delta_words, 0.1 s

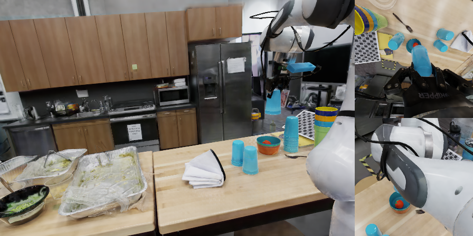R 464 182 918, -12 97 23, -92 -2 -40, 55. Camera 506, -3 26 96, 99 10 0

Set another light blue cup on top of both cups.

R left 83 down 14 near 50 tipaway 1 cw 2 tipright 1 close 40
